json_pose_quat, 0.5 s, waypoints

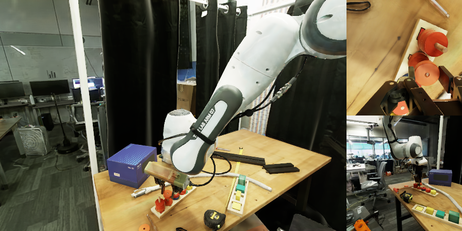R 568 111 59, 19 4 -98, 90 40 19, 36. Camera 137 472 527, 70 -66 -27, -70 -72 -5
{"arm": {"position": [0.568, 0.111, 0.059], "rotation": [0.071, 0.544, 0.833, 0.069], "gripper": 0.036}}

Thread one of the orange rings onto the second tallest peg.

{"arm": {"position": [0.565, 0.111, 0.049], "rotation": [0.038, 0.546, 0.836, 0.037], "gripper": 0.001}}
